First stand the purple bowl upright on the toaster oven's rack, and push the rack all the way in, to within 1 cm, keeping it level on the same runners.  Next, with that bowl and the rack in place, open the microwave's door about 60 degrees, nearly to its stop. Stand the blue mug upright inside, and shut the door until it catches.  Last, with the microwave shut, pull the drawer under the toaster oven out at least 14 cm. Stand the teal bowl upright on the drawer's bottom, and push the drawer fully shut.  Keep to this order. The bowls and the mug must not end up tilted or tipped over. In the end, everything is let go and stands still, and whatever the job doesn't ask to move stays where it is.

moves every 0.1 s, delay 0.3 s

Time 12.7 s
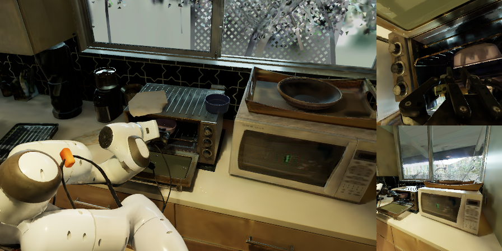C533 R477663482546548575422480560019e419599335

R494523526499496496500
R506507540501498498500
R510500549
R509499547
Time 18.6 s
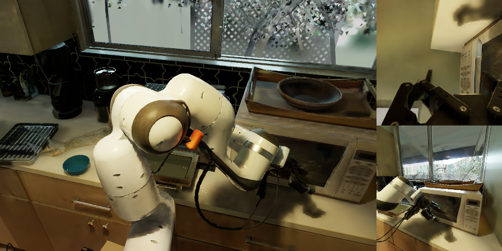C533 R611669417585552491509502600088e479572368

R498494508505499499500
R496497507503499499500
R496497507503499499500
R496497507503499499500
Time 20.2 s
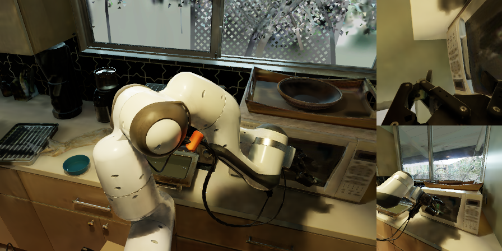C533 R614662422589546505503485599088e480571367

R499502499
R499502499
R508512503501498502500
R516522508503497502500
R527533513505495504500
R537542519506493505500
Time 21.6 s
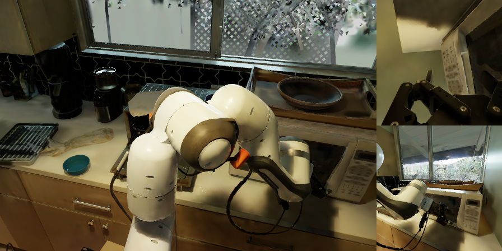C533 R628677425585550516494479598088e504576365

R528506499
R527506498e527512488
R522506499e523511488
R517506500
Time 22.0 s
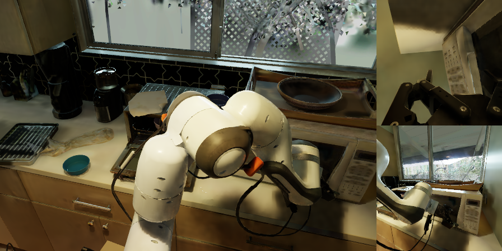C533 R635679425585550516494478597088e511578364

R514504501
R511503503
R509501504
R509501504
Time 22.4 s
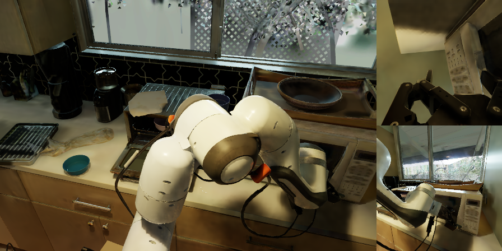C533 R639680423585550516495477597088e515580362

R508501502
R506502501
R504502500
R502501500
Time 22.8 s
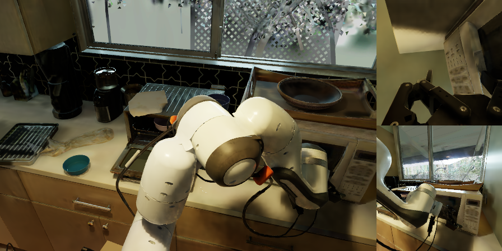C533 R640680424585550517494477597088e516580361

hold
hold
R498499500
R498499500
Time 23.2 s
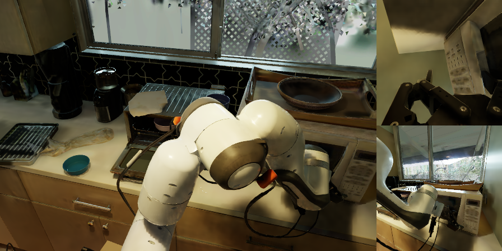C533 R642681424585549517494477597088e518581361

R498499499
R498499499
R498499499
R498499499
R498499499
R497500497
R496500495
R494500492500502500500
R493500489
R491500486500504499500
R490499483500505499500
R488498479500507498500
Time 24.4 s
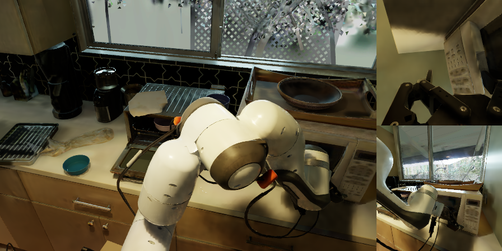C533 R642681424585549517494478597088e518581361

R486499473500508498500e481490497
R483499466500510498500e477488498
R480500460500512498500
R500500500500500500500
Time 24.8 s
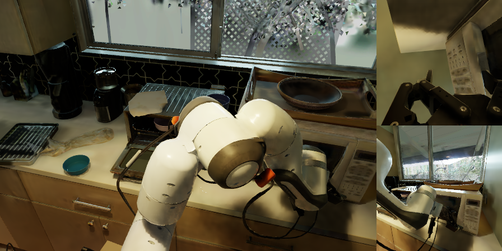C533 R640681423586548515495478597088e517581361

R500500500
R502500503
R502501501
R502501500
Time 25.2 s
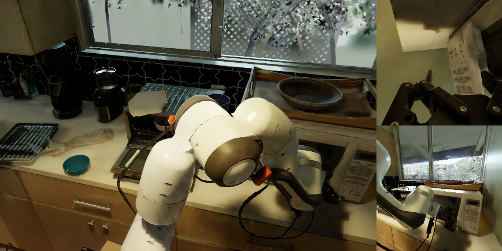C533 R639681423587547514496479598088e515580361

R502501500
R502501500
R502502500
R502502500
R502502500
R502502500
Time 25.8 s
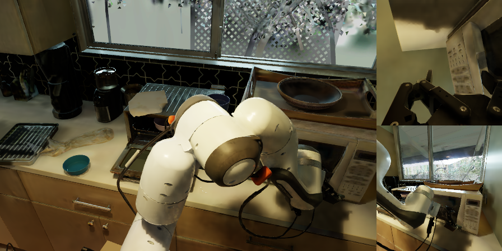C533 R639681423587546514496479598088e515580361

R502502500
R502502500
R501502500
hold
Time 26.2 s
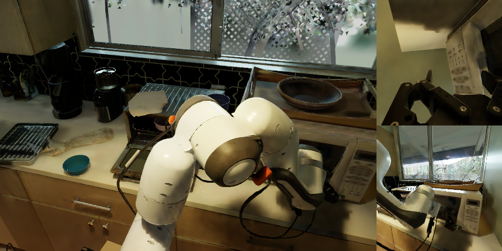C533 R639681423587547515495479598088e515580361

hold
hold
hold
hold
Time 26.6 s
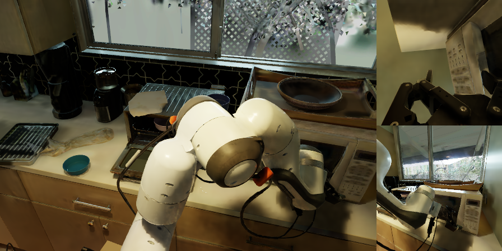C533 R640681423587547515495478597088e516580361

R502501498501500501500
R505501497502499503500
R503501495501500503500
R502501492501501502500
R499501487500503500500
R497501483500505499500
R494501477500507499500
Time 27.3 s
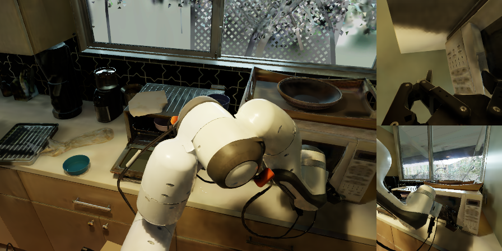C533 R640681423586549516495477597088e516580361

R491501471500509498500e486492495
R487501464499511497500e480490496
R483501457498513497500
R477501449497515496500
R473501442497516496500
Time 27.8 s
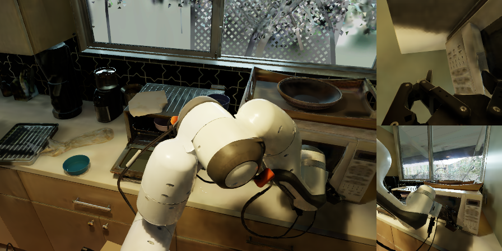C533 R640681423586548515496477597088e516580361

R467501436496518495500
R464498437496519494500
R459493442496519493500
R454490444496519491500
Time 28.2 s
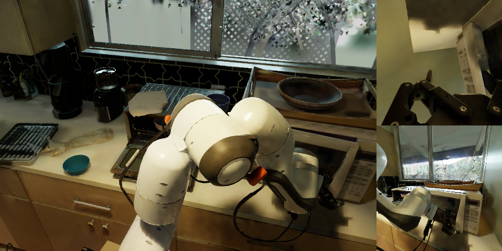C533 R636683414588547505505479598088e512578360

R450489444495520491500
R448490443494521491500
R445490444493521491500
R444491445492521490500
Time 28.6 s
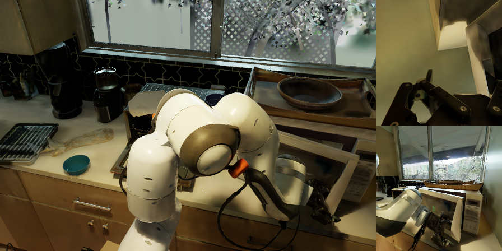C533 R628685399589545490521481596088e502575363

R442492447491521490500
R441493448490521491500
R439494450490521492500
R438495451490521493500e456501509
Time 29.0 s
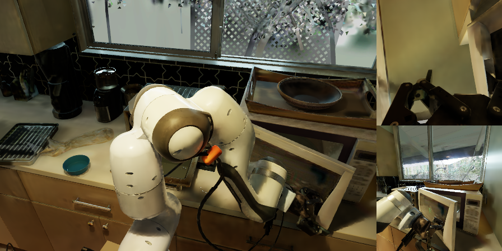C533 R616684386587541473537483591088e489572367

R436496454490521493500e459502507
R435497457490521494500
R433499461491521495500
R431500464491521496500
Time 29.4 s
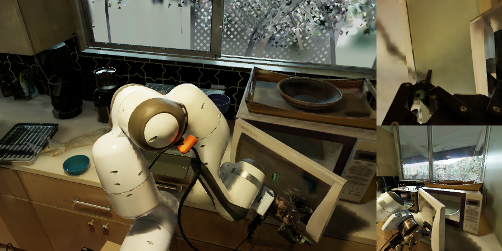C533 R601683375583533455552486584088e477572371

R430501467491521497500
R429502470492521498500
R432503479492520498500
R434504486493519499500
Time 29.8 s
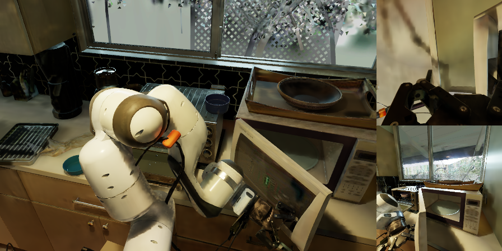C533 R583682366574526438566489574088e467573372

R443504494493516500500
R452502499493513500500
R470498500494508499500
R483496499496505498500e506500505
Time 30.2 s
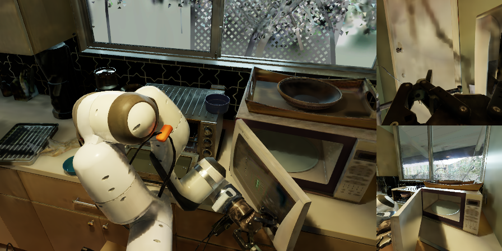C533 R564682362561521424579491561088e461574372

R492495497497503498500
R495494496497503497500
R496493495497503497500
R496493495497503497500
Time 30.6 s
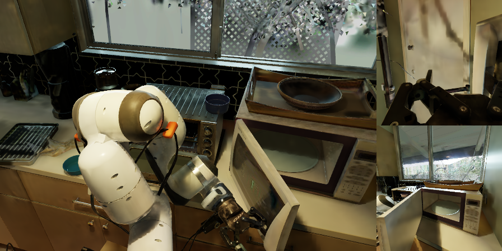C533 R556684363556520419583494556088e463574372

R498495495498502497500
R499497496
R500499497
hold
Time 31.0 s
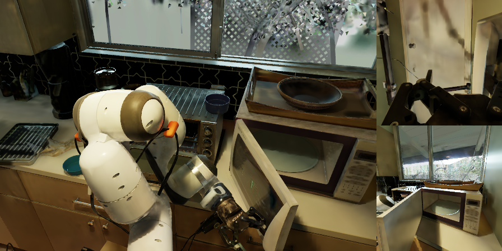C533 R555683363555517418583495555088e464574373

hold
hold
hold
hold
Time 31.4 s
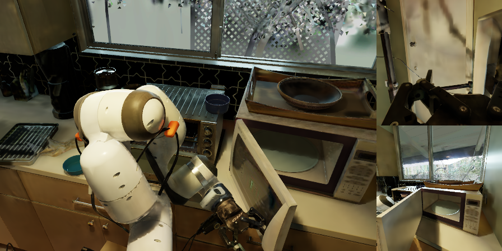C533 R555682362554516418584494554088e464574373

R498494512
R495489524
R489477537
R483468545
R474452547500498502500
R468438545501496502500e424518464
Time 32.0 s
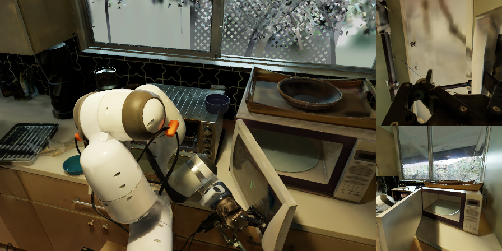C533 R554681364554516417584492553088e463574373

R467434551504490505500e414523447
R468434558507484508500
R471440566510477512494
R472446570513474514494
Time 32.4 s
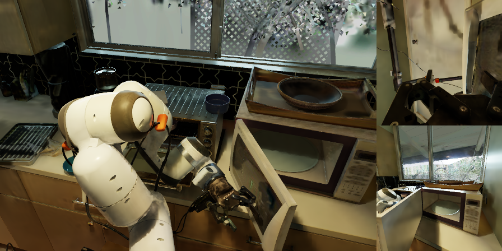C533 R547671378553517417584494553088e455575369

R474452573514471516491
R477458576515470518500
R479461578514469518493
R480462580513469518500
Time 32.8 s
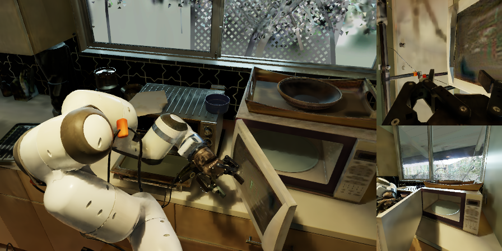C533 R538655397565530430573498568082e439580353

R482463582511469517495
R483464584509469516500
R486466586506470514500
R487468588504470512500
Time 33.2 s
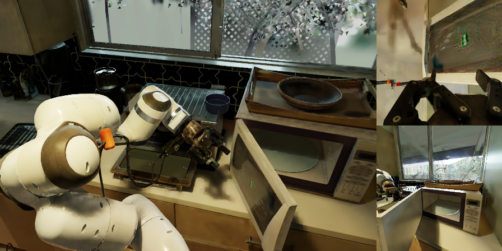C533 R531643420575549455552498585074e437583342

R490470591501470510500
R493471593499470508500
R494469594499468506488
R494467595500466504488
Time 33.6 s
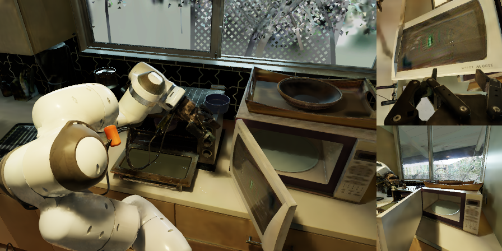C533 R527633442578559480527497596072e441580341

R491466591504464503473
R487465586507463503483
R485469569508467502474
R485473553508472501484
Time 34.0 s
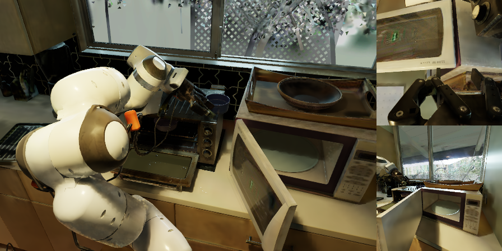C533 R525626468577564503499497600060e449576348

R487481533506481500492
R489486519503488499500
R491490510502492498500
R491491508501493498500
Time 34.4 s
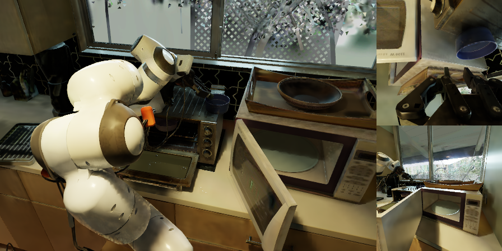C533 R523619487570565528472489595033e455574350

R493491507501494498500
R493491506501494498500
R495492504501495498500
R497494502501497499500
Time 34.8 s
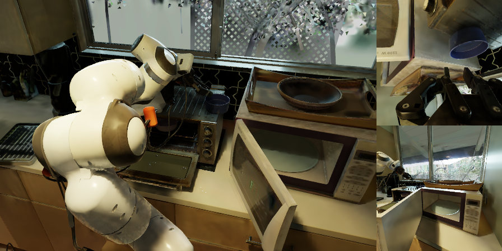C533 R522618489569565532468488594033e456574350

R499497500
R500498499
R501499498
R500500498
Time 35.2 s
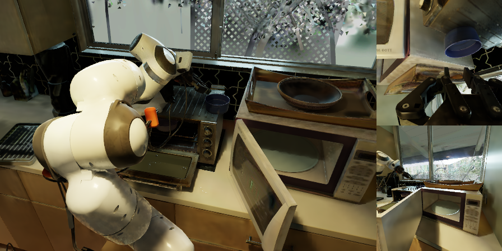C533 R520616491568564536463487592033e457573349

R500500498
R500500498
R500500498
R500501498
R500501498
R500501498
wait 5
R511508503500497498500
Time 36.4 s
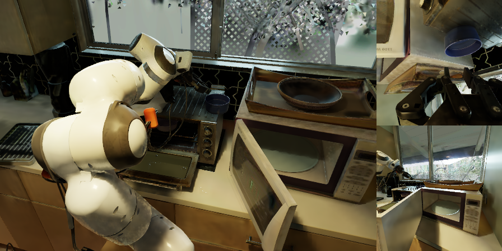C533 R520616490568564536463487592033e456573348

R522515506500494497500
R537524510501490494500
R549531512501487492500
R549537515500487493500
R544541517499489494500
R532539518500492497500
